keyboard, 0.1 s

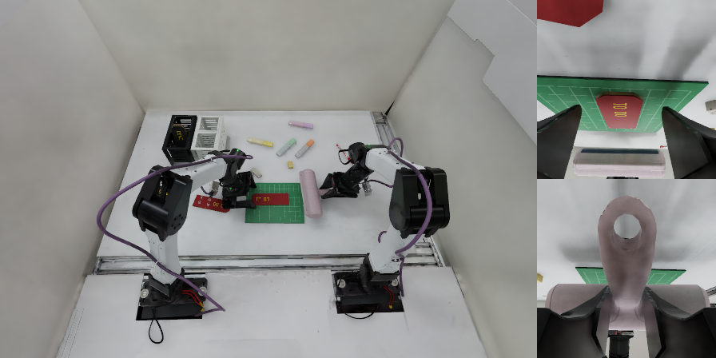R 212 794 427, -34 94 -3, 7 -1 -100, 29. L -58 826 426, 24 97 -2, -2 2 100, 81. Camera 852, 0 85 52, 100 0 0

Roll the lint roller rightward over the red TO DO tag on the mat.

R> x29 L> f2
